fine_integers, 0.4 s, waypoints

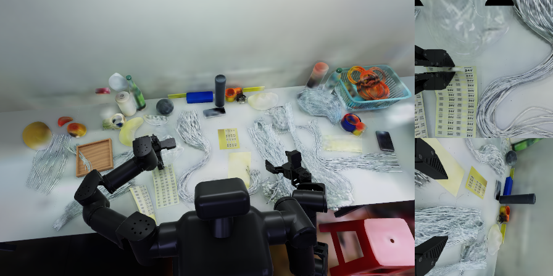R 377 -336 148, 79 22 -57, 29 -96 3, 108. L 428 255 71, -1 0 -100, -99 -14 1, 9. Camera -109 35 1207, 51 -4 -86, -11 -99 -3
37660,-33618,14754,-26554,-4110,-14004,10780,42762,25535,7117,23680,-20496,-91,863

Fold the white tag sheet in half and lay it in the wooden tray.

37660,-33618,14754,-26554,-4110,-14004,10780,42981,25594,7444,23724,-20554,10,0
